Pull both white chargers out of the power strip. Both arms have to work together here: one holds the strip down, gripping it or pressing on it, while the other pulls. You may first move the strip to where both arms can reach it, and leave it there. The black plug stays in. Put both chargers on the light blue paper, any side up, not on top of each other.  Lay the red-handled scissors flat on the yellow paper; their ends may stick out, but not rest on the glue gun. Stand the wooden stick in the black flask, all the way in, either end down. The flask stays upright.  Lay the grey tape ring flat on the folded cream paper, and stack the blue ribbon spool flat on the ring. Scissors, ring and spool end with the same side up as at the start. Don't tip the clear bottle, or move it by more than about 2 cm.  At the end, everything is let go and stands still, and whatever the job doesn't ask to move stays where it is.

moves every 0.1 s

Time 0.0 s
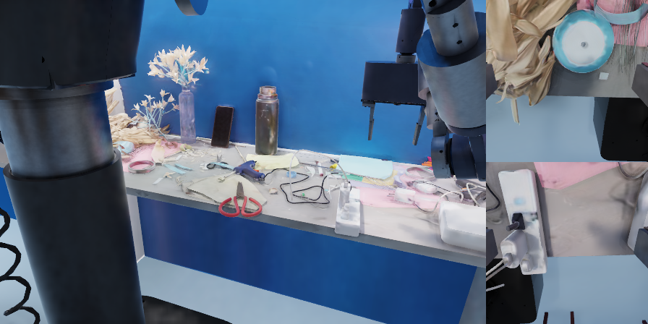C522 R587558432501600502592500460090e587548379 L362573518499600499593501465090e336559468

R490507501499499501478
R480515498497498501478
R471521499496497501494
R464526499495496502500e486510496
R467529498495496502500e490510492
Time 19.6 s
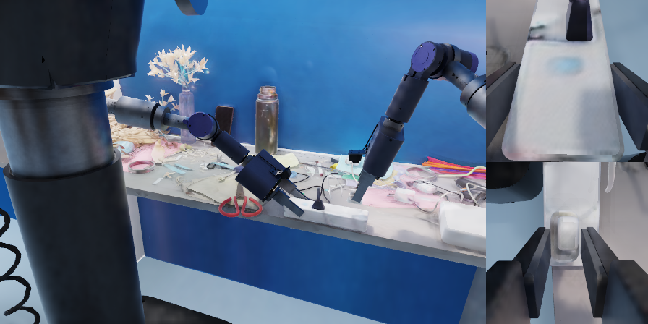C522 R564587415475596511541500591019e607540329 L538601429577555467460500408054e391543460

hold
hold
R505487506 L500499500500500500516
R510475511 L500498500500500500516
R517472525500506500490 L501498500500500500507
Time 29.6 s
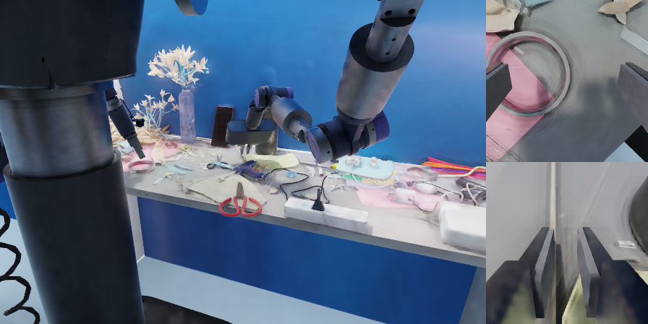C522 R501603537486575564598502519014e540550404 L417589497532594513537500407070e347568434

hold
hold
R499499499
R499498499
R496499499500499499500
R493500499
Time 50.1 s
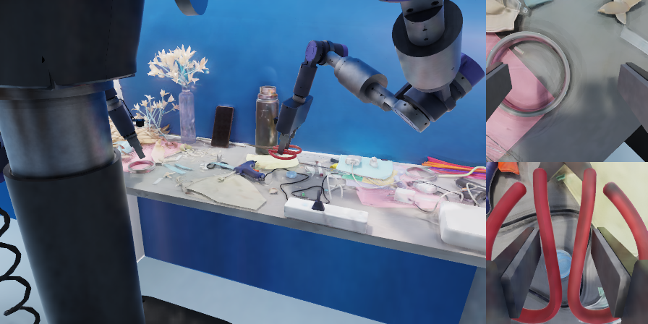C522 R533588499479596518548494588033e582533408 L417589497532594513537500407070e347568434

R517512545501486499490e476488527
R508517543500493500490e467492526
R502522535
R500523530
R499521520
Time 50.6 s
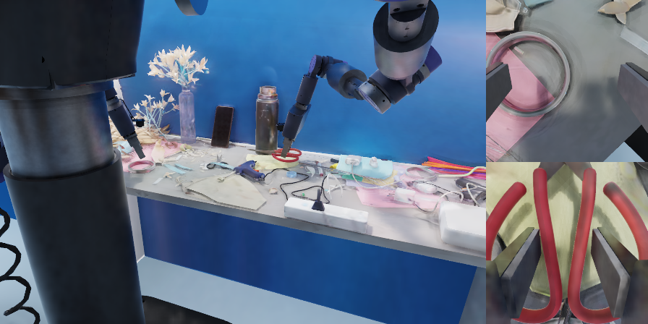C522 R537598517477596516538494592033e570527420 L417589497532594513537500407070e347568434

R499517513
R500512507
R499507502e490504500
R500503500e492505499
R499501500
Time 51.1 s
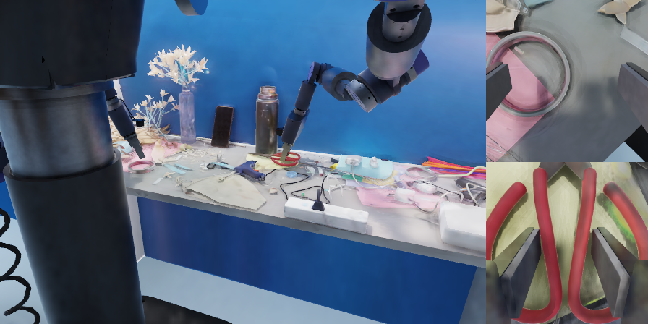C522 R536603521477596517539493592033e564527422 L417589497532594513537500407070e347568434

hold
hold
hold
R500500500500500500514
R500500500500500500513
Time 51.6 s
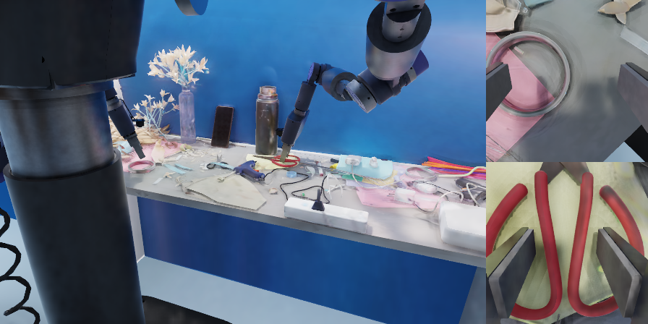C522 R536603521477596516539493592043e564527422 L417589497532594513537500407070e347568434

R500500500500500500505
hold
hold
hold
R500490500 L500505501500500500460
R500481500 L501510501500500500460
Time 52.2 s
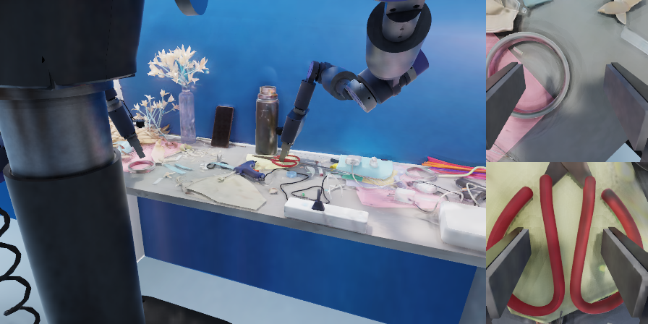C522 R535601521477596516538494592046e565527421 L417590497532594513537500407043e346568434

R505471495 L502516500499500500478
R510463489 L503520501499500500495e485501501
R519461480 L502518501e484501503
R524460474e522508483 L500514501
R523468476e515508485 L501507500
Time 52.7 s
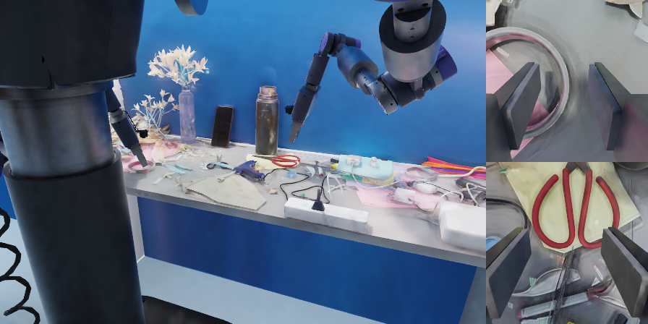C522 R542582513477596516538493592046e574527417 L419598498533594512537499407031e342568433

R518475481
R510487490
R503497498 Le495500504
Le495500504
hold
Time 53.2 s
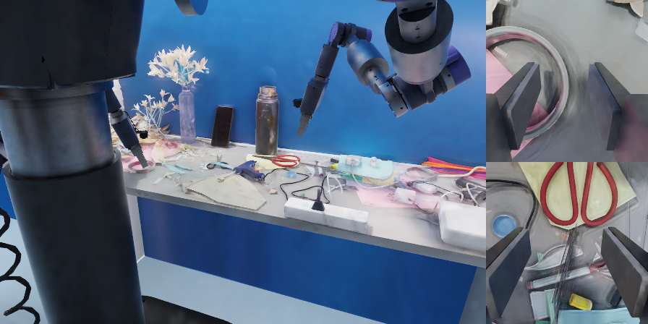C522 R548575508478596517538493592046e578528415 L419599498532594512537499407031e341568433

hold
hold
L499504499
L499507499501499500500
L499508500
L499509500
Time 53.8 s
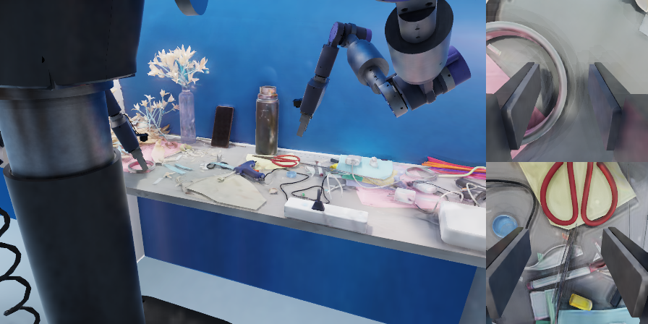C522 R548575508478596517538493592046e578528415 L419602497533594513537500407031e339568432

L500509500
L500508500e492500503
L500504500500500500469e492499505
L499501500500500500469
L500500500500500500488
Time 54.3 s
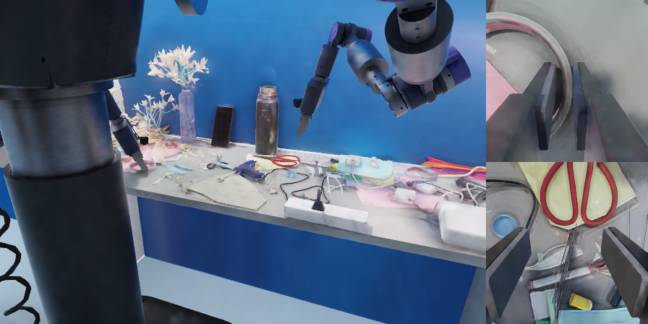C522 R548575508478596517538493592046e578528415 L419604498533594513537500407010e337568432

L500500500500500500491
L500500500500500500491
L500500499500500500491
L502492498
L505483497
L517476490
L529472484
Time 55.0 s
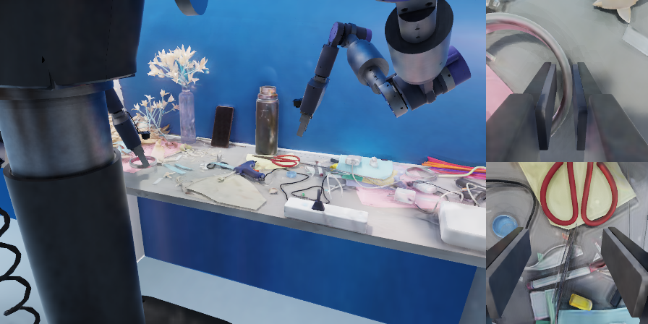C522 R548575508478596517538493592046e578528415 L423597494532594513538500407010e343568434

L542477477
L551483471e533494507
L555490468e531493507
L556496468
L557498466
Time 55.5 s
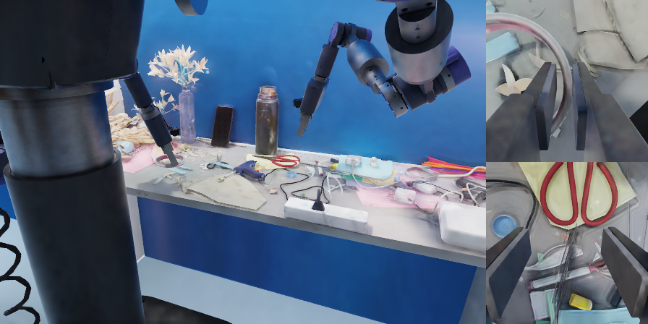C522 R548575508478596517538493592046e578528415 L447591480532594513538500407010e359565435

L557497466e533489508
L557497466e532487514
L557498468
L555501468
L553504468e534482507
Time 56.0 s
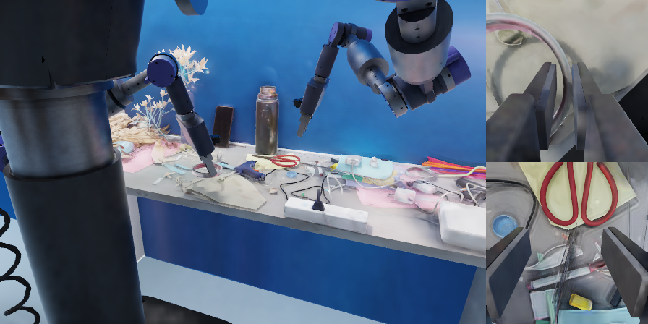C522 R548575508478596517538493592046e578528415 L481592460532594513538499408010e379558435

L546510473e526484513
L539517479
L527520484
L518519489e508493512
L509514495e502495519
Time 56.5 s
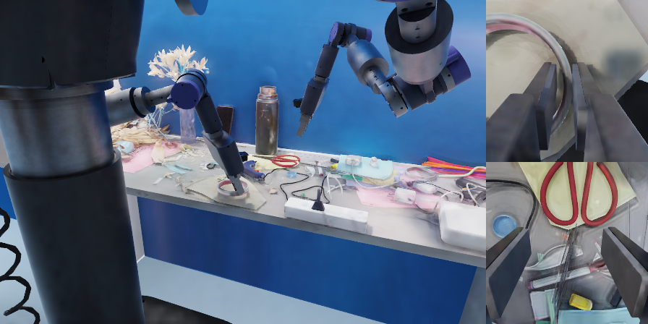C522 R548575508478596517538493592046e578528415 L497601450532594512538499407010e388552439

L502510501
L500505501
Le500498506
Le501498506
hold
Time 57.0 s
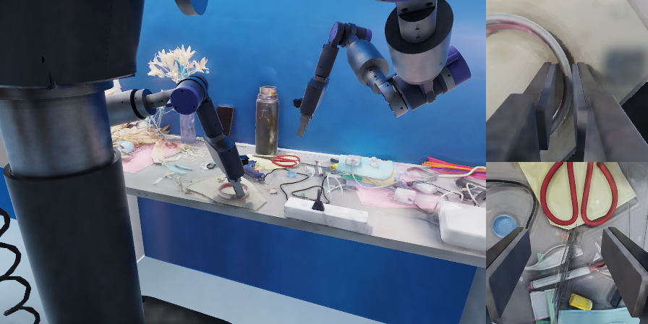C522 R548575508478596517538493592046e578528415 L497602450533594513537500407010e388551442

L500499500500500500519
L500499500500500500519
L500492500500500500508e503493520
L500484500e505489526
L500477502500501500540
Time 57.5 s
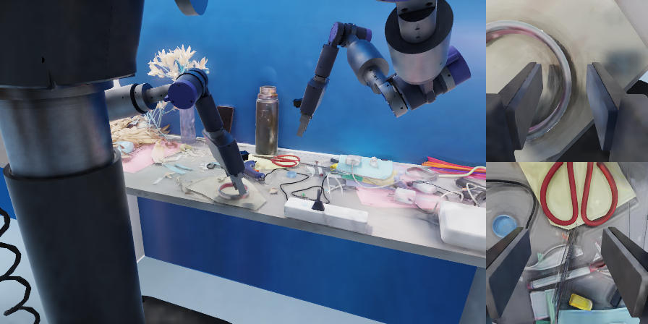C522 R548575508478596517538493592046e578528415 L497598450532594513537499407038e389548449

L501473501500500500540
L501473501500500500540e509486519
L500474500500500500522e508484524
L501478502501500500506
L500484502
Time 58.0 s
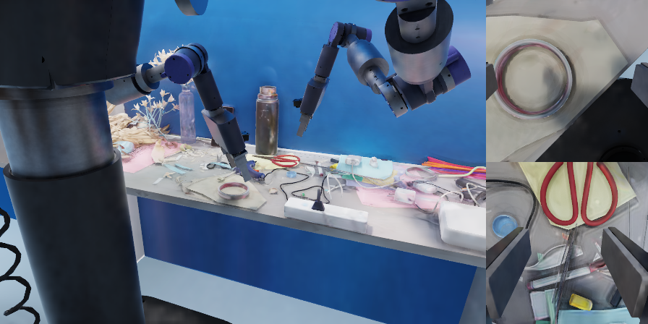C522 R548575508478596517538493592046e578528415 L497586450532594513538500407089e393543456

L500492500e503493511
L500498500e501494510
hold
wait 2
L500498502e500500500
L497494510499498499500e497502500
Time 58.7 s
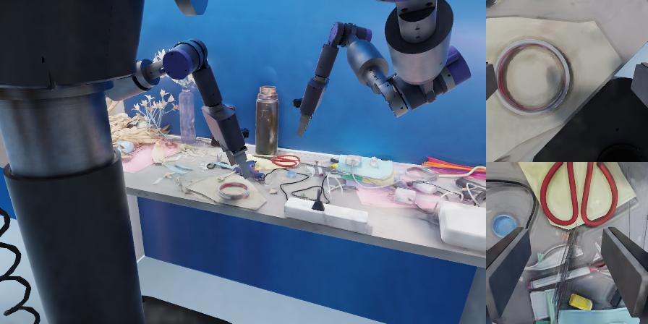C522 R548575508478596517538493592046e578528415 L497583451533594512538499408089e393542458

L493490520499496498500e493506500
L487486531499494498500e490508499
L481484541498492498500e487510499
L473485551498490498500e484512498
L462487558498488499500e482514497
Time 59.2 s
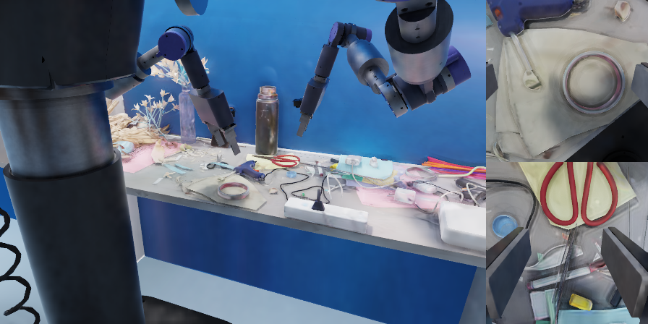C522 R548575508478596517538493592046e578528415 L487575473534593515551495414089e386547458

L450490564498485500500e480516495
L438495567497483500500e478517494
L425501565496482501500e475517493
L413506561496480503500e475517491
L404511554496479504500e476516489
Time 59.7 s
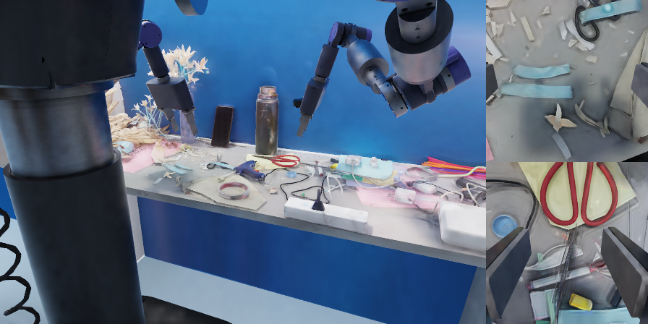C522 R548575508478596517538493592046e578528415 L448574508526595520577493436089e374556454

L398516543494479505500e476515488
L394519530493479505500e477514488
L396519518493479505500e478513487
L401518507493480506500e480511488
L411516498493483505500e482509489
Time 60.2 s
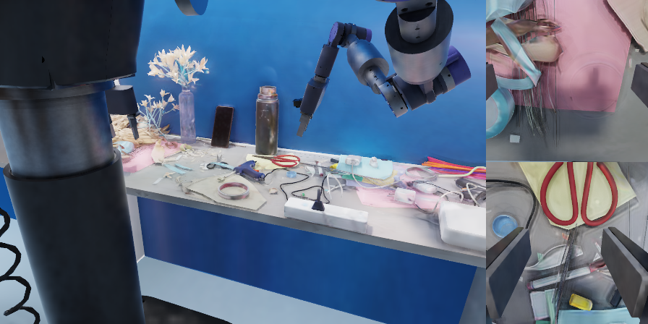C522 R548575508478596517538493592046e578528415 L397583520510598515594495468089e364562448

L423514492493485504500e485507490
L438511489494487504500e488506491
L456507490496491503500e491504493
L476504493498495502500e495502496
L492501497e498501498
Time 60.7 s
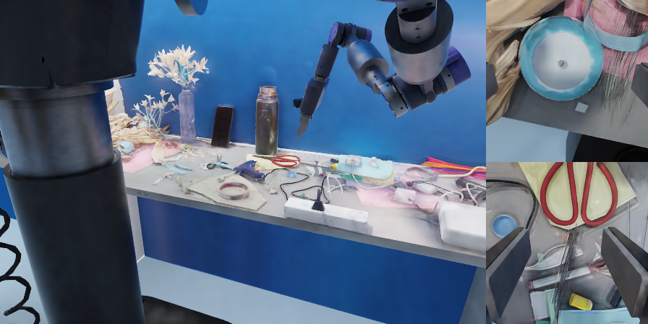C522 R548575508478596517538493592046e578528415 L368588516501600507599500488089e358565444

hold
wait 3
L501511500501502506500
L501521500502504512500
L501521499501503509500
L501518499501501505500e485503494
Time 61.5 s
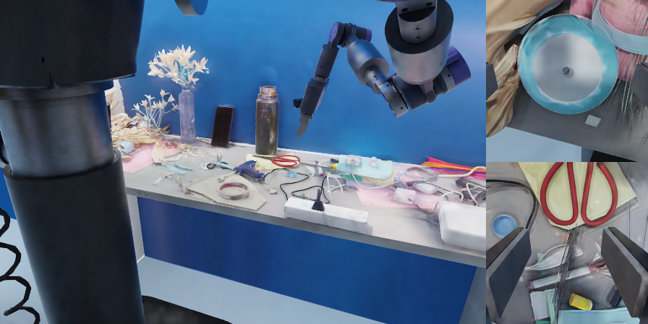C522 R548575508478596517538493592046e578528415 L368595516490599510598512484089e355566441

L501509499e487502498
L499502499
hold
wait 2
L500503501
L500506502499501500500
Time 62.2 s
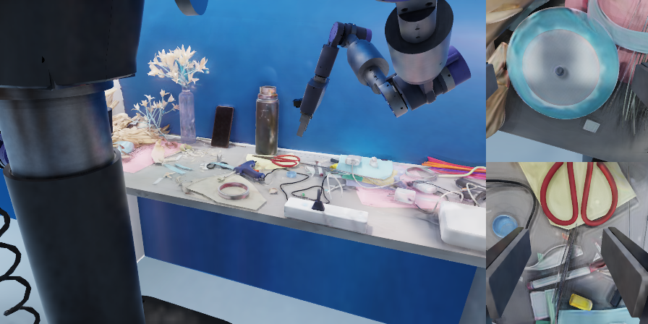C522 R548575508478596517538493592046e578528415 L368598516488599510598513484089e352567440

L496505502
L493504502
L495503501e486501503
L498503500499500495500e485502502
L498504500499500491500
